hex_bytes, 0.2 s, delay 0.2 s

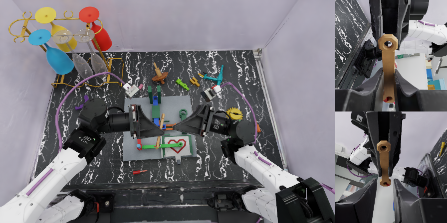R 41 545 168, -96 -19 19, -12 93 34, 25. L -15 542 151, 98 12 14, 16 -93 -34, 14. Camera 839, 1 93 37, 100 -1 0

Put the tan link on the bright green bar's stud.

76583C7006EE79471BBCB7C571285594D7688A7FFF
